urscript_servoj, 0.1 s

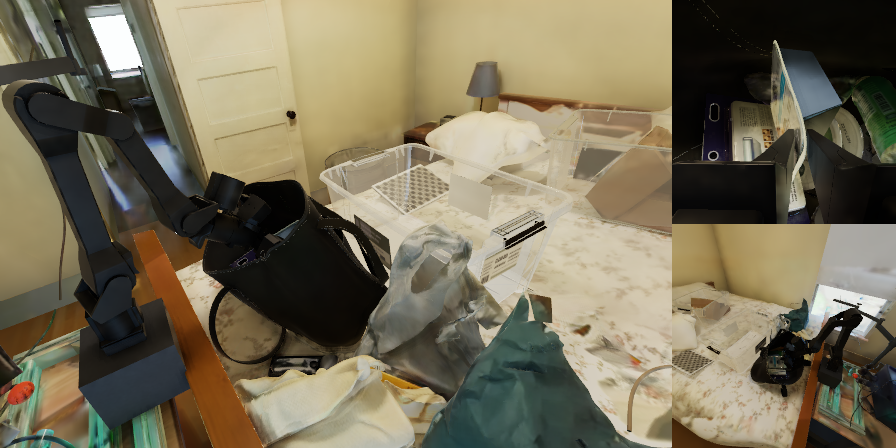R joints 18 94 19 35 0 8, 326 106 202, 73 24 -65, 21 -97 -11, 7. Camera 122 -563 653, 42 74 -52, 85 -53 -7
servoj([0.3117, 1.6440, 0.3306, 0.6121, -0.0007, 0.1478])
rq_move(234)

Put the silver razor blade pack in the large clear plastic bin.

servoj([0.3659, 1.3264, 0.3421, 0.2813, 0.0420, 0.1157])
rq_move(255)
